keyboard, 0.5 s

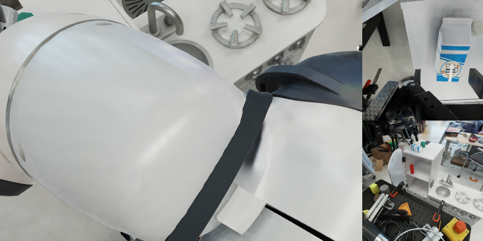R -219 691 336, 30 94 17, -53 1 85, 66. Camera 760, 0 94 34, 100 0 0

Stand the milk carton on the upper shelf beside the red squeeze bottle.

> a6 f21 s2
